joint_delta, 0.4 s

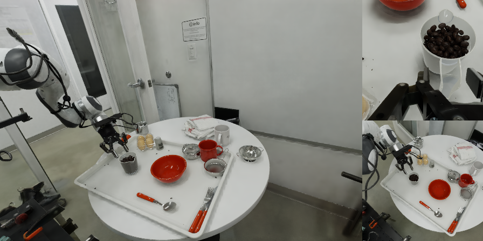R joints 28 61 6 -78 -38 99 -28, 545 195 84, -14 -71 -69, -99 17 2, 50. Camera 136 -516 578, 72 54 -43, 54 -83 -14

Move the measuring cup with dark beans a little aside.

R496495500483498522518459
